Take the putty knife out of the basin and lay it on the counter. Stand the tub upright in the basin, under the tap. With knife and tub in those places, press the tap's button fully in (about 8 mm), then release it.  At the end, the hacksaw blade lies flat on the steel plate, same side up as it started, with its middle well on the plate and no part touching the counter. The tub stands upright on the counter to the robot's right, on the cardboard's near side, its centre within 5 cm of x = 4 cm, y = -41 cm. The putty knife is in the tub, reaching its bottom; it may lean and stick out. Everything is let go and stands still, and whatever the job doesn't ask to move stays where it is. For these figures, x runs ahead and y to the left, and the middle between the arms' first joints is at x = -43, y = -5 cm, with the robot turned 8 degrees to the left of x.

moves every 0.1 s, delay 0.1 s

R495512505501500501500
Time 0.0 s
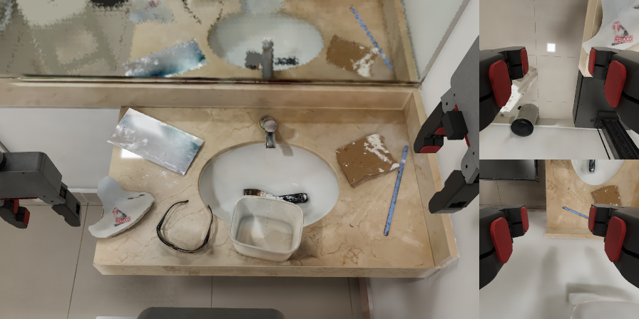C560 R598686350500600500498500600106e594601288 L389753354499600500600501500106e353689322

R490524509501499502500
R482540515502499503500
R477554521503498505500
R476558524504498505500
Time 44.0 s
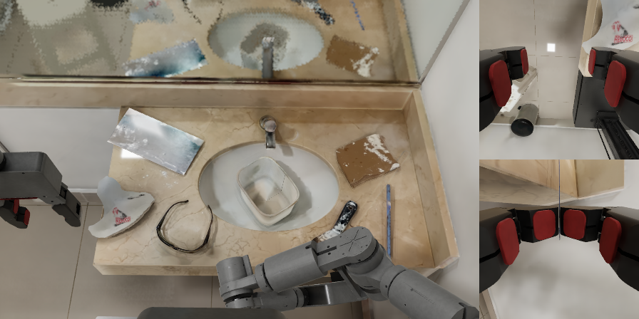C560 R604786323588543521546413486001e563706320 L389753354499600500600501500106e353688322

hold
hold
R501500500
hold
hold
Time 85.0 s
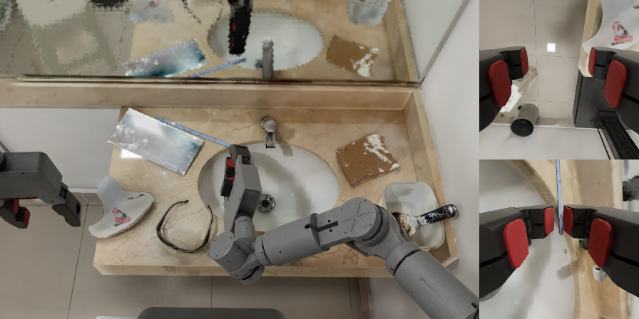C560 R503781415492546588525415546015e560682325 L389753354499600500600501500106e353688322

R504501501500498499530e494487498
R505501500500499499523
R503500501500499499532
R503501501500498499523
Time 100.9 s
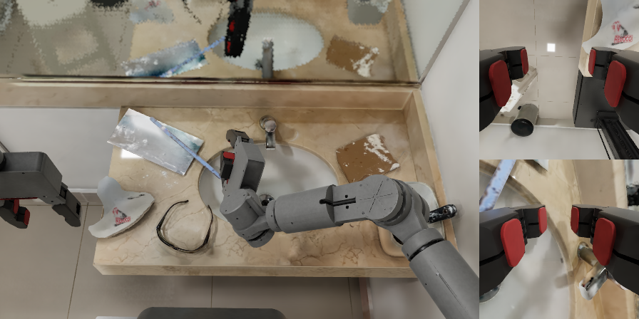C560 R499777420485558580527424559036e564665328 L389753354499600500600501500106e353688322

R500500500500500500513
hold
hold
R500500500500500500511
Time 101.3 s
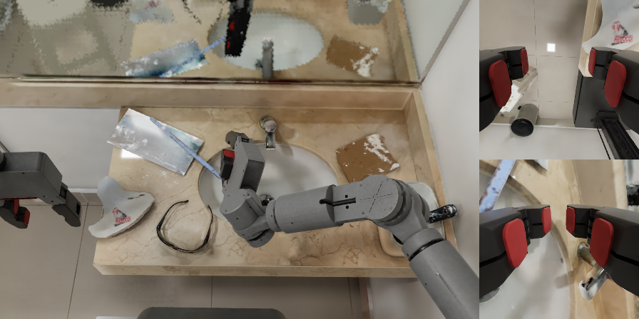C560 R499777420485558580527424559054e564665328 L389753354499600500600501500106e353688322

R500500500500500500506
hold
R500500500500500500511
R500500500500500500507
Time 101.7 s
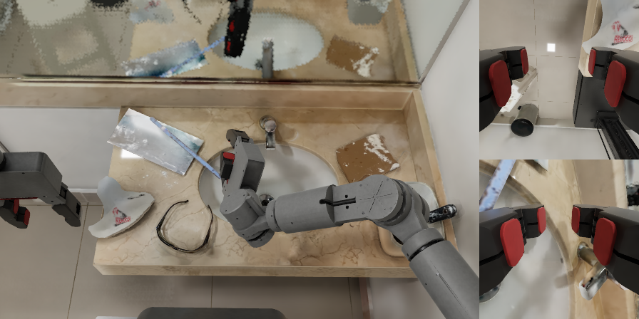C560 R499777420485558580527424559054e564665328 L389753354499600500600501500106e353688322

hold
R499500500500500500510
R500500500500500500508
hold
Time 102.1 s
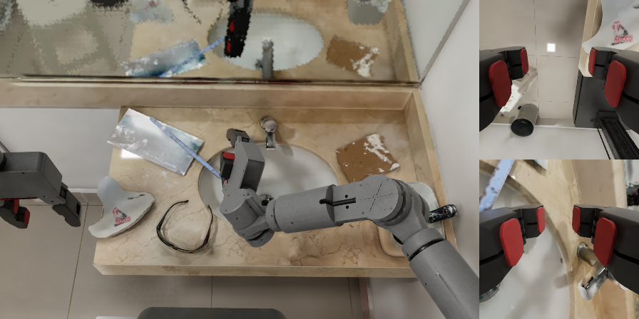C560 R499777420485557581527424559040e564665328 L389753354499600500600501500106e353688322

R500500501500500500508
R499500500500500500510
hold
R500500500500500500507
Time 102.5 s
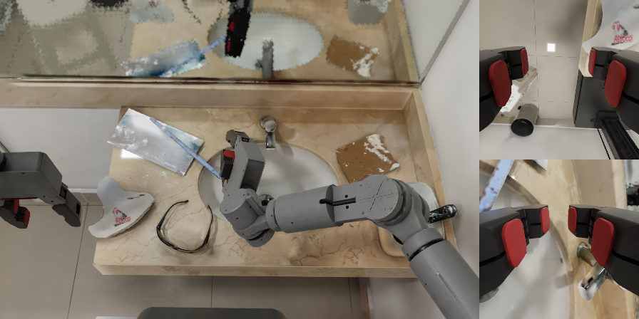C560 R499777420485557581527424559043e564665328 L389753354499600500600501500106e353688322

R500500500500500500510
hold
R500500500500500500506
R500500500500500500513
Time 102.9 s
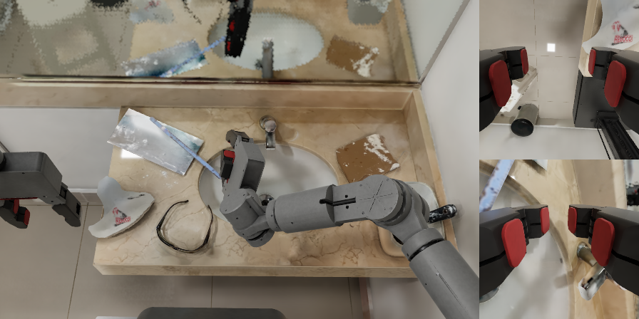C560 R499777420485557581527424559049e564665328 L389753354499600500600501500106e353688322

hold
hold
R500500500500500500513
hold
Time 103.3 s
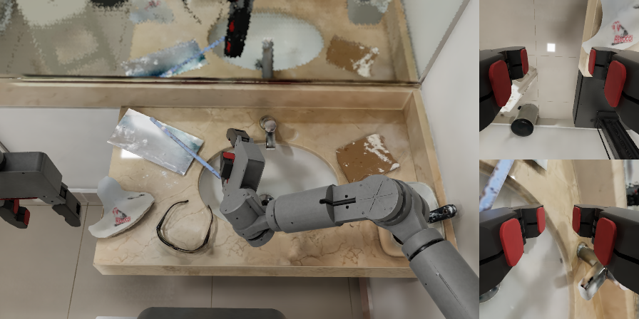C560 R499777420485557581527424559053e564665328 L389753354499600500600501500106e353688322

hold
R500500500500500500507
hold
hold
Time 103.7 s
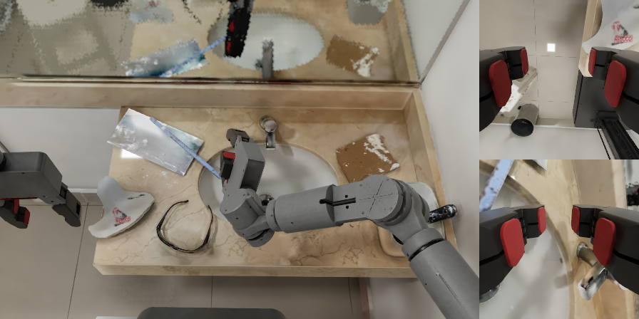C560 R499777420485557581527424559036e564665328 L389753354499600500600501500106e353688322

R500500500500500500509
R500499500500500500506
hold
R500500500500500500510
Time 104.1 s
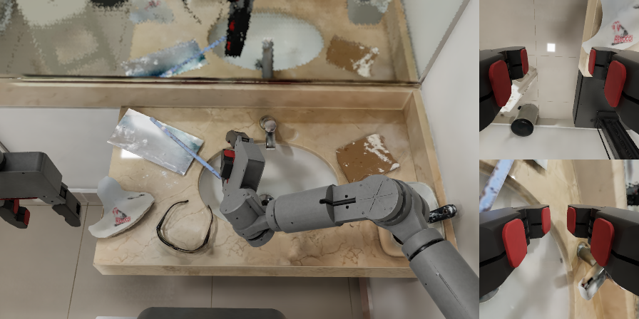C560 R499777420485557581527424559052e564665328 L389753354499600500600501500106e353688322

R500500500500500500507
hold
R500500500500500500507
R500500500500500500510
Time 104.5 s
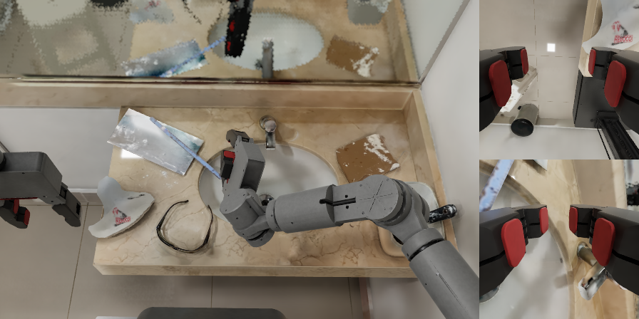C560 R499777420486557581527424559056e564665328 L389753354499600500600501500106e353688322

hold
R500500500500500500509
R500500500500500500510
hold
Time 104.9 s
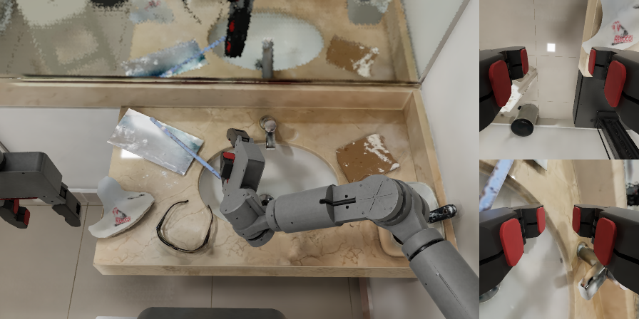C560 R499777420486557581527424559043e564665328 L389753354499600500600501500106e353688322

R500500500500500500506
R500500500500500500509
hold
R500500500500500500505
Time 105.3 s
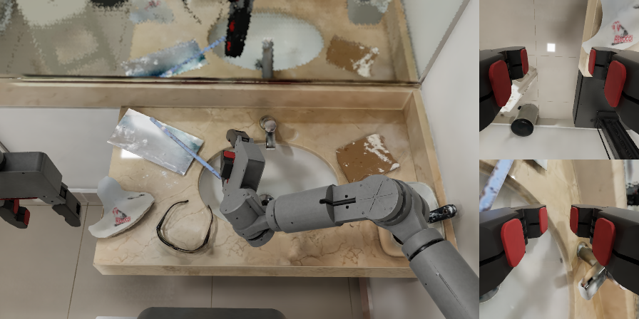C560 R499777420486557581527424559037e564665328 L389753354499600500600501500106e353688322

R500500500500500500514
hold
hold
R500500500500500500515
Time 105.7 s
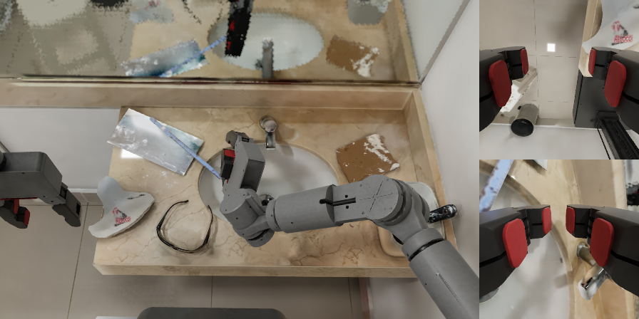C560 R499777420486557581527424559045e564665328 L389753354499600500600501500106e353688322

hold
hold
R500500500500500500507
hold
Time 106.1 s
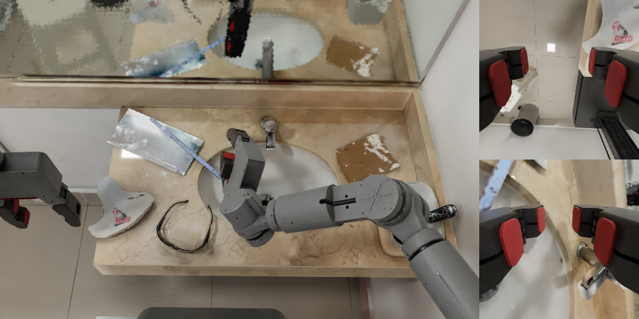C560 R499777420486557581527424559054e564665328 L389753354499600500600501500106e353688322

hold
R500500500500500500511
hold
hold
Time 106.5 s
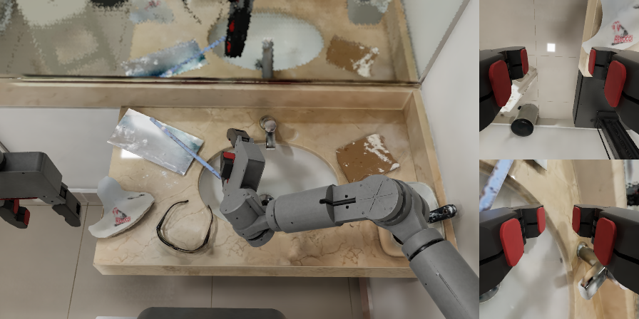C560 R499777420486557581527424559047e564665328 L389753354499600500600501500106e353688322

R500500500500500500510
R500500500500500500508
hold
R500500500500500500508
